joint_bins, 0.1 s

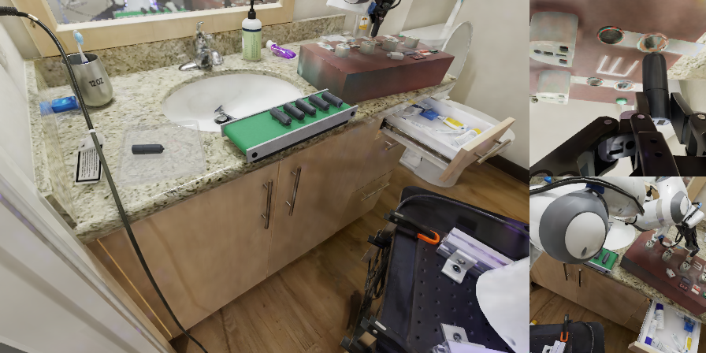R joints -22 44 -38 -85 -25 138 83, 679 412 155, 63 -31 -71, 43 90 -1, 21. Camera -309 314 354, 65 30 -70, 45 -89 4

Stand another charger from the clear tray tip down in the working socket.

128 128 128 128 128 128 128 1
